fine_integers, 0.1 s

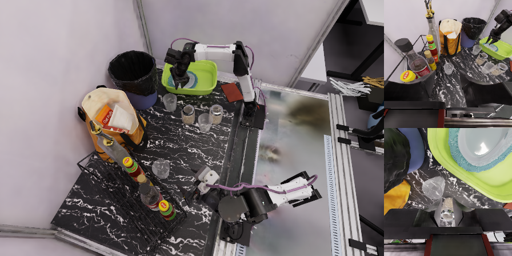R 436 -271 153, 33 -14 -93, -73 -66 -16, 29. L 213 281 344, 91 -41 -9, -41 -91 1, 69. Camera 142 451 972, 15 -49 -86, -96 -28 0
43637,-27052,15342,-27917,12939,-5800,2921,21333,28086,34364,20838,-4413,18927,6899

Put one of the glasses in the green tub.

43374,-25706,14886,-28788,12863,-5692,2960,21335,28093,34359,20837,-4404,18927,6976
